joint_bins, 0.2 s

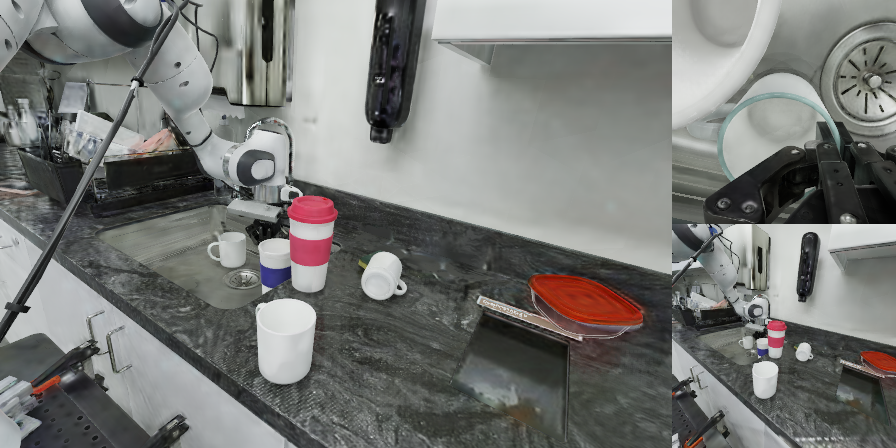R joints 26 46 -17 -97 19 140 -15, 653 132 75, -1 0 -100, -23 97 0, 6. Camera 11 -474 520, 80 48 -36, 54 -84 8

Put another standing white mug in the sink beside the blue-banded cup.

128 128 128 128 127 127 128 1
